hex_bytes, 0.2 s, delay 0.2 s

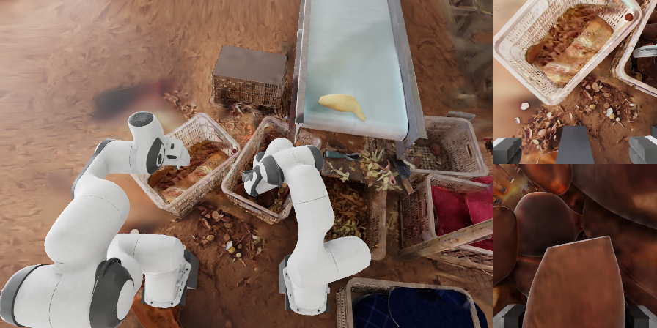R 87 1401 620, 0 100 0, 100 0 2, 67. L -300 902 461, -1 100 -3, 100 1 -4, 78. Camera 1535, 1 89 46, 100 -1 0

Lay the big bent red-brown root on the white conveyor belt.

7E88145EF800800800AB0800800800800800800000
